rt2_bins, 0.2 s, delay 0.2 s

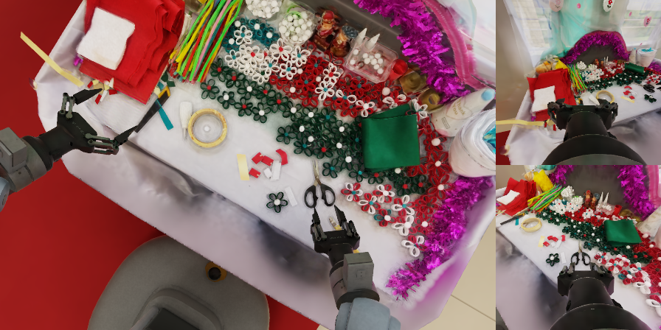R 466 -144 35, 49 36 -79, 59 -81 0, 44. L 429 341 136, 79 -20 -58, -27 -96 -3, 103. Camera 420 29 868, 5 4 -100, 51 -86 0

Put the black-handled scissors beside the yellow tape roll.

0 129 131 126 128 128 128 149 128 128 128 128 128 128 0
